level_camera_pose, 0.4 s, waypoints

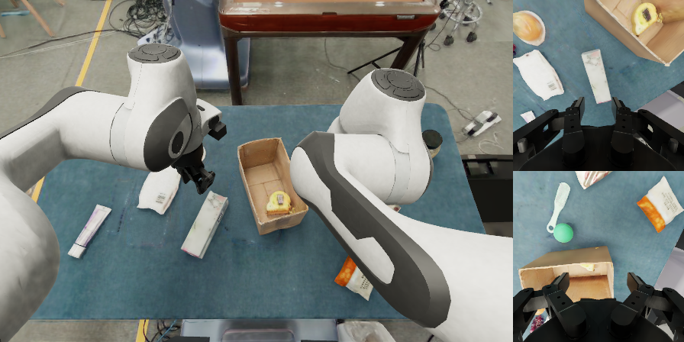R 135 604 236, -13 99 -3, 22 0 -98, 85. L -152 600 239, -3 98 -19, 80 -9 -60, 40. Camera 859, -1 91 41, 100 1 0
R534651309487599497522500402085 L462650310497598481580491440040

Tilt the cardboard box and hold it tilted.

R525657322483598495528500404085 L476657326501596471598494482040
